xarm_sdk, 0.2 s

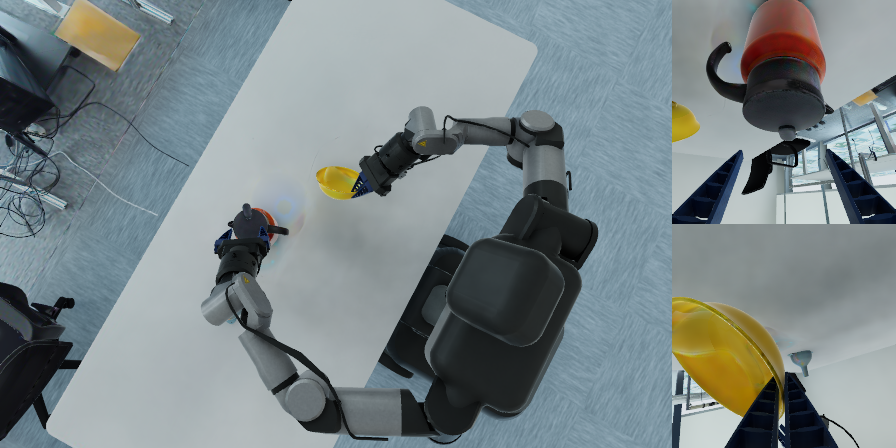R 396 -135 149, 30 69 -66, -83 53 18, 4. L 593 105 232, 32 -48 -82, 83 56 0, 76. Camera 328 79 1453, 5 -9 -99, -87 -49 0
right.set_servo_cartesian([395.7, -134.9, 149.1, 164.4, 46.6, -134.2])
right.set_gripper_position(35)
left.set_servo_cartesian([592.9, 104.6, 231.7, 180.0, 35.1, 124.1])
left.set_gripper_position(644)

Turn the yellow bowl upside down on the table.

right.set_servo_cartesian([401.7, -123.0, 162.8, 139.7, 50.5, -157.4])
right.set_gripper_position(0)
left.set_gripper_position(636)
